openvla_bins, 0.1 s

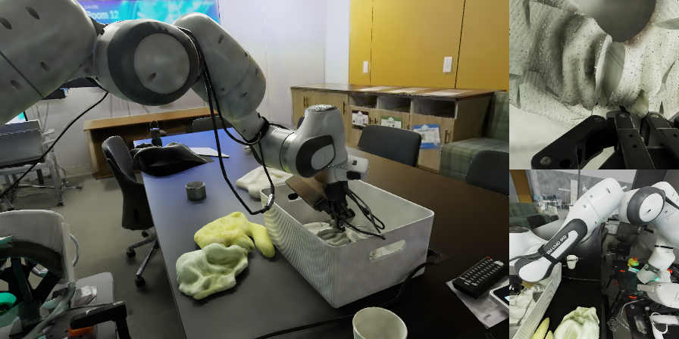R 230 157 888, 23 86 46, -36 -37 86, 12. Camera 520, -6 -95 -30

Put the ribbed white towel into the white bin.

128 128 128 129 128 129 0
